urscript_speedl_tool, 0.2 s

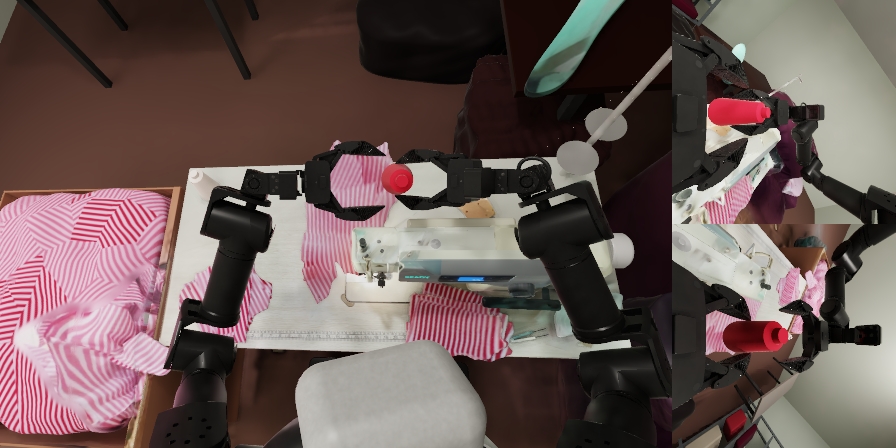R 37 740 363, -86 43 28, 5 -47 88, 62. L 16 690 336, 98 17 3, -6 48 -88, 92. Camera 1072, -12 93 34, 99 13 0

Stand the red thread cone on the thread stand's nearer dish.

speedl(in_tool([-0.079, 0.036, -0.064, -0.25, -0.12, 0.28]), a=5) # right
rq_move(196) # right
speedl(in_tool([-0.012, 0.001, -0.182, 0.00, 0.00, 0.00]), a=5) # left
rq_move(0) # left
